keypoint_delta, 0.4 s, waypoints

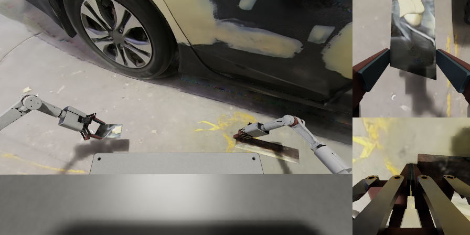R 359 941 381, -42 90 12, 87 44 -22, 1. L -371 767 341, 50 87 1, 0 1 -100, 71. Base. Camera 958, 0 88 48, 100 0 0

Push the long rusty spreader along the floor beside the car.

R521500498497498502505502500 L500500500500500541500500459
